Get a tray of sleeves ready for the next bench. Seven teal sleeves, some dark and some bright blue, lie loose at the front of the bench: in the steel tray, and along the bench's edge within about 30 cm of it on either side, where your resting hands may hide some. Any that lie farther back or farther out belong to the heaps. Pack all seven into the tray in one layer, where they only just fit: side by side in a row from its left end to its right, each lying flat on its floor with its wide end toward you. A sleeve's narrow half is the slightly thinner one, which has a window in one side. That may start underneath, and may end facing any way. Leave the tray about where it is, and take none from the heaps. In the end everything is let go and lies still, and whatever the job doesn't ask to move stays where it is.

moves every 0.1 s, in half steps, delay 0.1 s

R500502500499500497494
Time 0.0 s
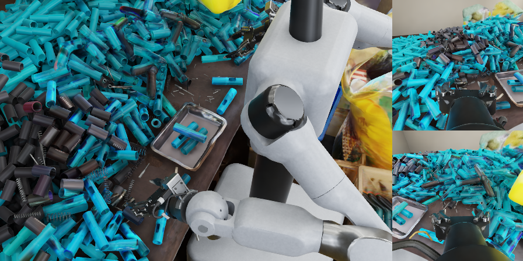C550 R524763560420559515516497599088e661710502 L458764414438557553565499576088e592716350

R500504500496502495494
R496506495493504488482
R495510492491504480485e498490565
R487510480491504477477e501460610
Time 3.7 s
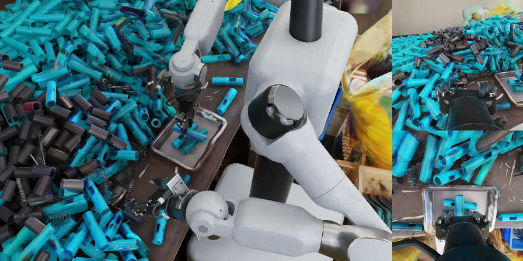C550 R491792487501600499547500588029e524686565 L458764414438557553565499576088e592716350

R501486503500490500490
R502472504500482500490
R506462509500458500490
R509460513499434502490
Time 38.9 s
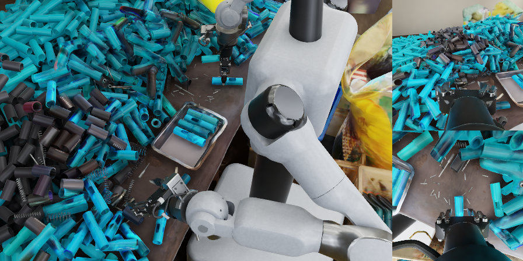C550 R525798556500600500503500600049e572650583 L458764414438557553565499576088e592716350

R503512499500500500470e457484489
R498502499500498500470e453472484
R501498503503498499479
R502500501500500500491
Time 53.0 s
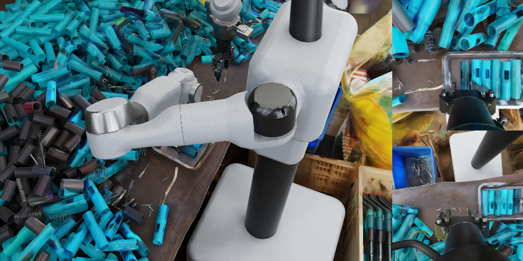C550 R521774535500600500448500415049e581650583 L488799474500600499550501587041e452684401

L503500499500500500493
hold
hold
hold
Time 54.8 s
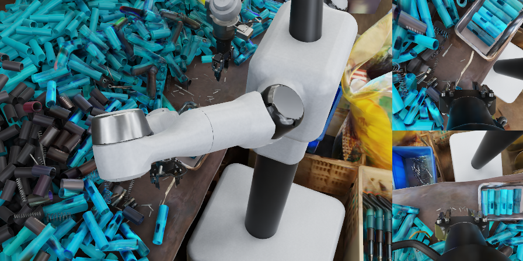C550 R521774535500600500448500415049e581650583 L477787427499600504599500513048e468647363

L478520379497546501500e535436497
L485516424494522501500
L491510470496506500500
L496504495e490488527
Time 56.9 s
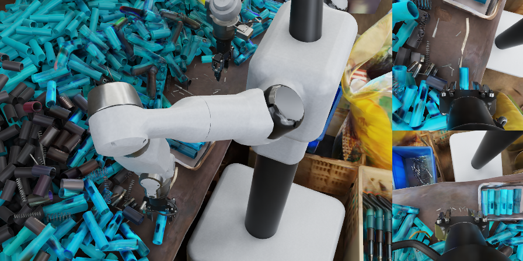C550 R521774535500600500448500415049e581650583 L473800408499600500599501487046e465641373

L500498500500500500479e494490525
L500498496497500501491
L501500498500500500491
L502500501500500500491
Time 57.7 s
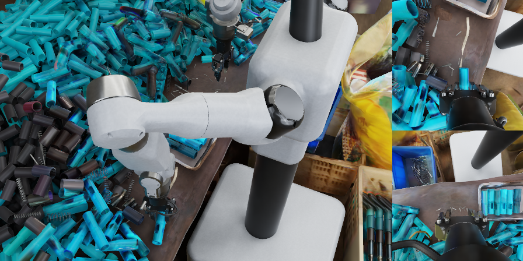C550 R521774535500600500448500415049e581650583 L473800408499600500599501487030e465640376

L501480503
L501462503500502500490
L501440520502520501490
L505428537500538500490
L510442563500560500490e514434578
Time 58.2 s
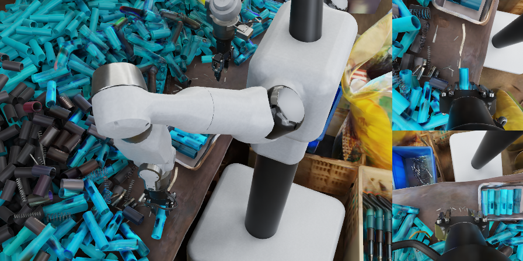C550 R521774535500600500448500415049e581650583 L474792411500600500598500478030e467633378

L510462580502574501490
L518482587500580500490
L520494587500580500490
L520500587500582500490e491500592
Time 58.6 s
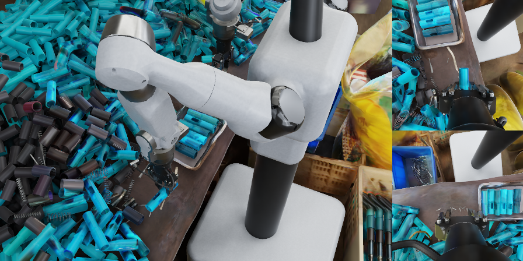C550 R521774535500600500448500415049e581650583 L476785426499600501573501432030e468624397

L516500586500582500490e494506579
L517500589500580500490
L516502591500580500490
L515506588500580500490e493520555
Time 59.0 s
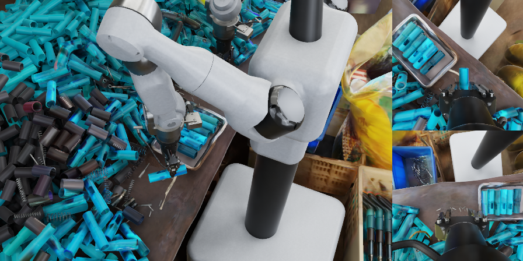C550 R521774535500600500448500415049e581650583 L480785441500600501529501404030e468624413

L512508589502580501490e486530534
L517508589503574499490
L514508585502572501490
L507508556501548503490e482532513
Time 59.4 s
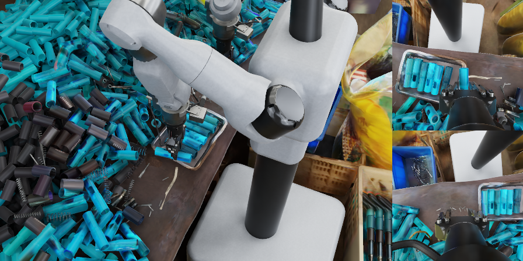C550 R521774535500600500448500415049e581650583 L484786460501600501466501406030e467628425

L500506533500524500490e467540474
L504504517502508497490
L498502511
hold
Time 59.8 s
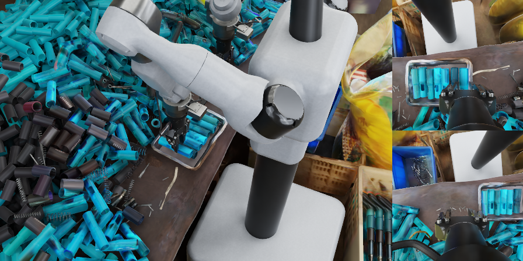C550 R521774535500600500448500415049e581650583 L485787466501600501450501414030e465633426

hold
L496500502
L496500502
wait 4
L498510499
L497520501
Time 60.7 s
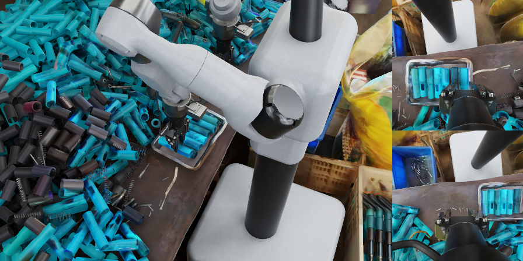C550 R521774535500600500448500415049e581650583 L484788466501600501450501414030e464634426

L498532499e468554480
L501540498e461570472
L508538503
L508530505
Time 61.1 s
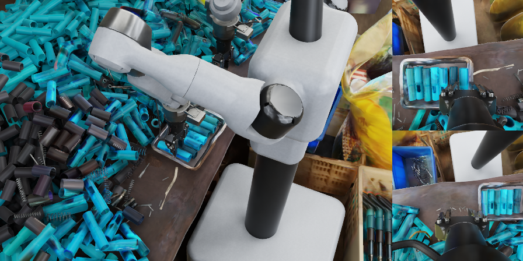C550 R521774535500600500448500415049e581650583 L484793466500600501449501414030e460641423

L503520507e481546485
L504516505e480548473
L505506503500498500514
L503496502
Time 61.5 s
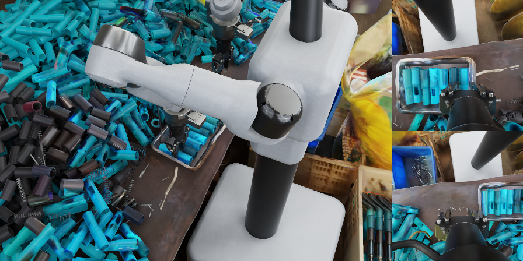C550 R521774535500600500448500415049e581650583 L484798467500600501450501414030e456650420

L502494501e495510485
L504496498498500499493e495510485
L506500499498500499493
L503500499500500500494
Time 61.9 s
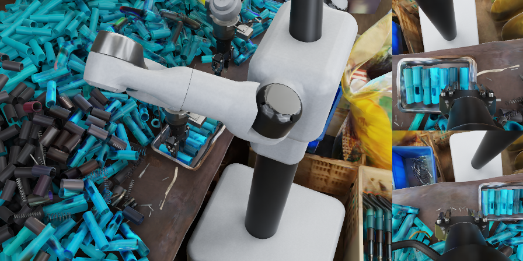C550 R521774535500600500448500415049e581650583 L484797468500600501450501413036e455651419

hold
hold
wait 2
L501480498
L501460498
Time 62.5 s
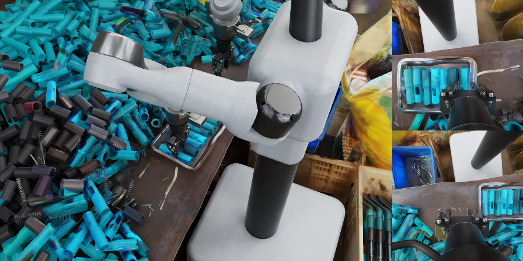C550 R521774535500600500448500415049e581650583 L485797467500600501450501413033e455650418

L495428497
L492406495e515444436
L474402469502502501504e522438402
L462408445
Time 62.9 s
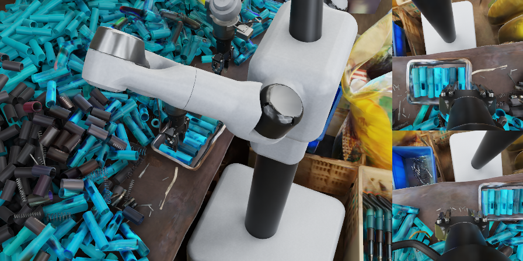C550 R521774535500600500448500415049e581650583 L484783465500600500450500414033e458642408

L450442423499498502512
L446470418501498503510
L463490439500498500512
L479496465500498500507
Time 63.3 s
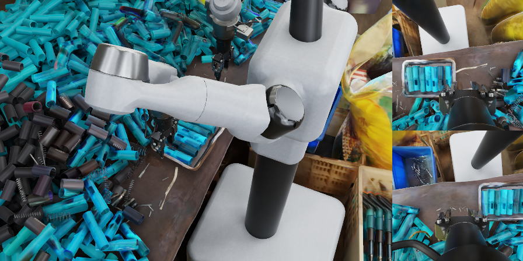C550 R521774535500600500448500415049e581650583 L475773451500600501449501414045e463634388

L491500487
L496500495
hold
hold
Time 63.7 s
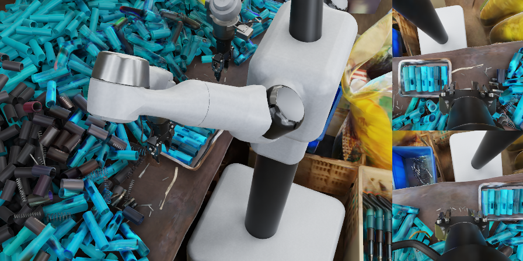C550 R521774535500600500448500415049e581650583 L474773448500600500450500414050e465634384

hold
hold
hold
hold
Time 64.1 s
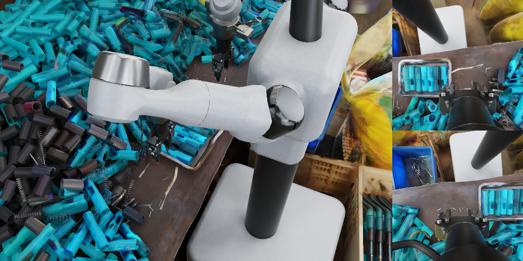C550 R521774535500600500448500415049e581650583 L473773448500600501450500414050e465634384

hold
hold
hold
hold
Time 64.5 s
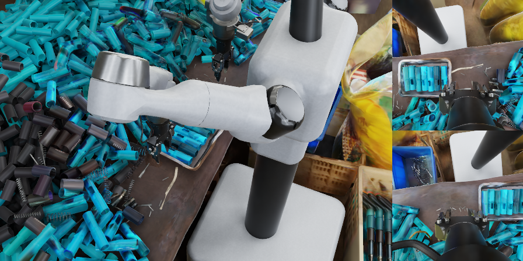C550 R521774535500600500448500415049e581650583 L473773448500600501450500414050e465634384

hold
hold
hold
hold
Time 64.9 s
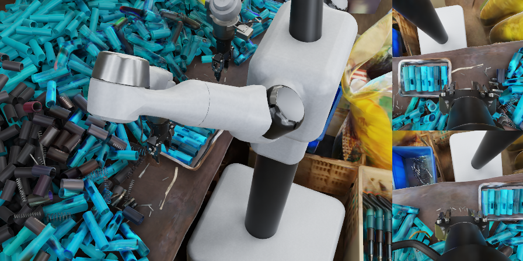C550 R521774535500600500448500415049e581650583 L473773448500600501450500414050e465634384

done
